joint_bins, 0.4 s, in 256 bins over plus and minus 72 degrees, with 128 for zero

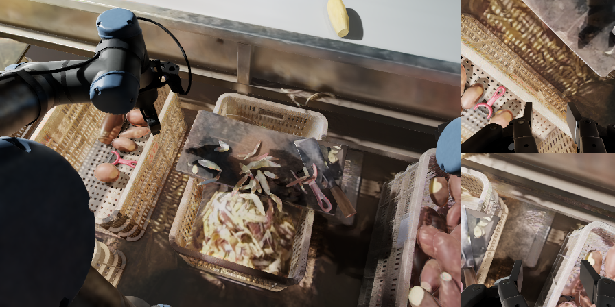R joints -86 -97 -106 -47 96 -16, 602 -341 522, 34 12 -93, 34 -94 0, 58. L joints -68 -103 -112 -59 92 66, 510 343 382, -7 0 -100, -71 -70 5, 36. Camera 152 -1 1053, 44 15 -88, 30 -95 -1

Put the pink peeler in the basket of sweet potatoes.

120 128 122 132 130 120 155 110 128 130 123 126 78 108
